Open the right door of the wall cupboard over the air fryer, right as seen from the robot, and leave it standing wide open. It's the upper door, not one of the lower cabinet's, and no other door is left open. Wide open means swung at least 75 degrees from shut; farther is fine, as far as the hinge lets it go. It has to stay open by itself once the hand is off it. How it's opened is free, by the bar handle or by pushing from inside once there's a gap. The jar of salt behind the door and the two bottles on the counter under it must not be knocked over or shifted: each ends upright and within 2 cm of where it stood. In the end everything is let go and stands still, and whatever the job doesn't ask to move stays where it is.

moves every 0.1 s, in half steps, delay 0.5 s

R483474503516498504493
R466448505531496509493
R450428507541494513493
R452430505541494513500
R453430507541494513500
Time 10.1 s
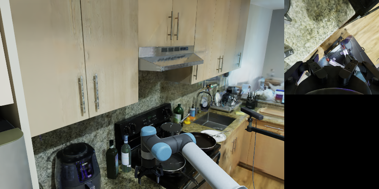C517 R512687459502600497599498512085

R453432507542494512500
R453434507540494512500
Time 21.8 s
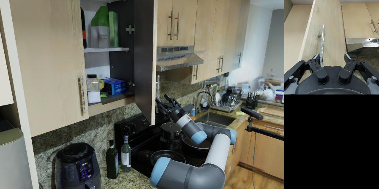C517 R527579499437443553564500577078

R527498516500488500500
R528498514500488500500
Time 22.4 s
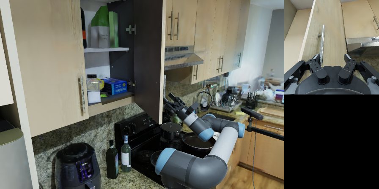C517 R535579502432443546556500583078

R527500519501488501500
R527498519501488499500
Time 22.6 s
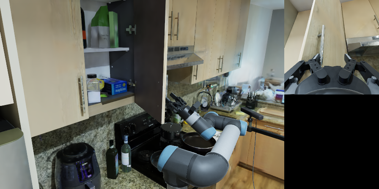C517 R537579504430443543552500585078

R527498519501488499500
R525498517500490500500
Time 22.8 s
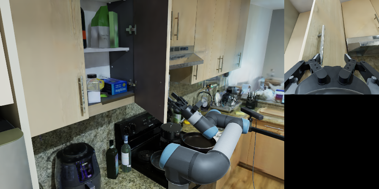C517 R540579505429443541550500587078

R525500517500488500500
R524498519500488500500
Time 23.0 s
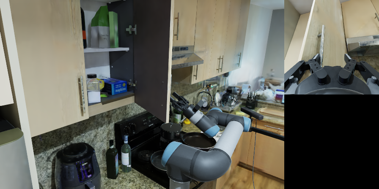C517 R542579507428443538547500588078

R524498521500488500500
R522498523501490501500
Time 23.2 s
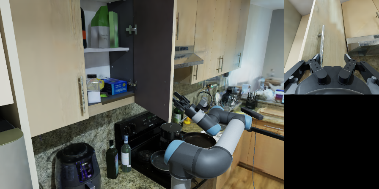C517 R545579509426443535543500590078

R521500521500488500500
R520500520500488500500
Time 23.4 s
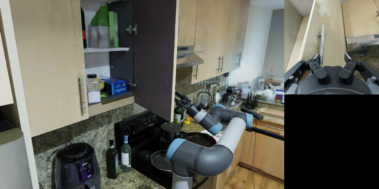C517 R547579511425443532539500592078

R517500520500486500500
R518500521503488500500
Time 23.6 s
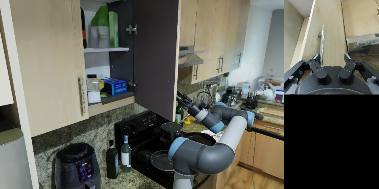C517 R549579513424443530537500593078

R517500520501488499500
R520490509500492500500
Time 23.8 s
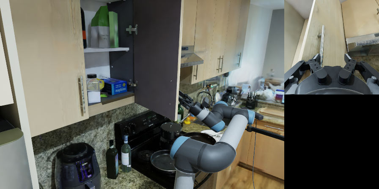C517 R552579515423443528534500594078

R521480496
R545464483
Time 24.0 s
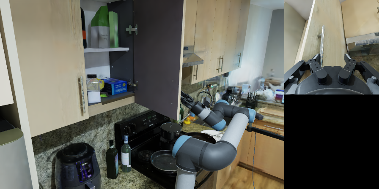C517 R554579517422443525531501595078

R562452478
R567450479
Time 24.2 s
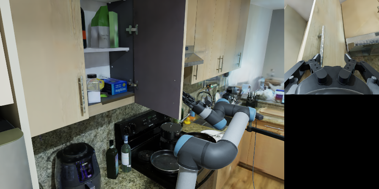C517 R556579519421443523527500596078

R557456483
R533476490
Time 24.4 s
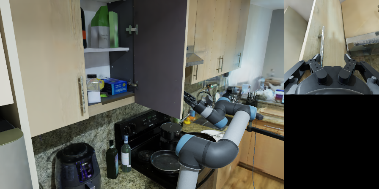C517 R558578520421443521525500597078

R514490494
hold
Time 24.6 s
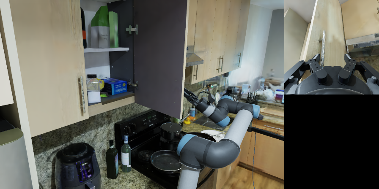C517 R562575518421443521525500597078

hold
hold
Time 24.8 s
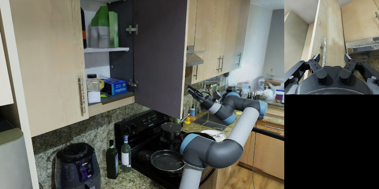C517 R569570517421443521525500597078

hold
hold
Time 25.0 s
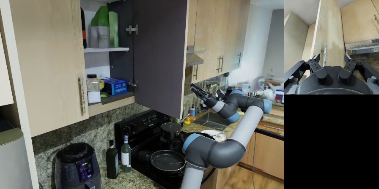C517 R572568516421443521525501597078

hold
hold
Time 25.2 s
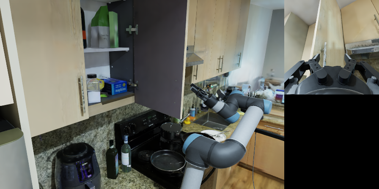C517 R572568516421443521525501597078

hold
hold
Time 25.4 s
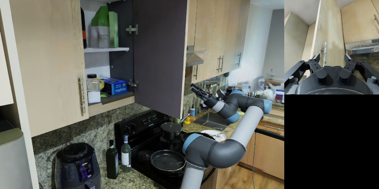C517 R572568516421442521525501597078

hold
hold
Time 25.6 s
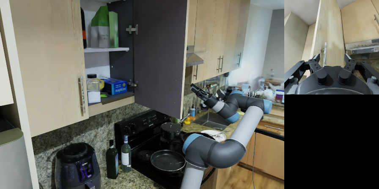C517 R572568516421442521525501597078

hold
hold
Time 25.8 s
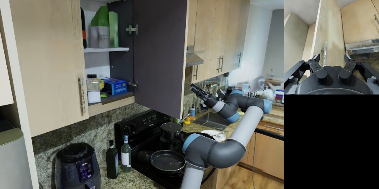C517 R572568516421443520525500597078

done
